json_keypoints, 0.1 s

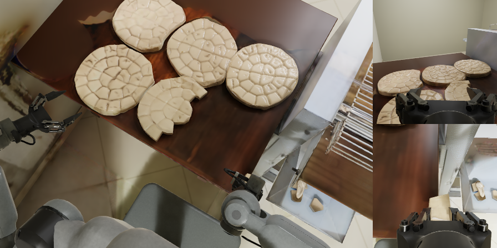R 388 -128 55, 43 -1 -90, 2 -100 2, 34. L 293 451 236, 89 -36 -28, -37 -93 1, 89. Camera 133 -38 1217, 27 16 -95, 51 -86 0
{"right": {"points": [335.9, -126.7, 163.4, 387.4, -101.0, 54.7, 388.6, -154.8, 55.9]}, "left": {"points": [186.6, 494.4, 269.6, 272.9, 400.5, 235.9, 313.7, 502.0, 235.3]}}

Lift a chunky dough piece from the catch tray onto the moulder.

{"right": {"points": [342.8, -93.7, 168.9, 394.3, -64.5, 61.3, 400.6, -115.9, 62.9]}}
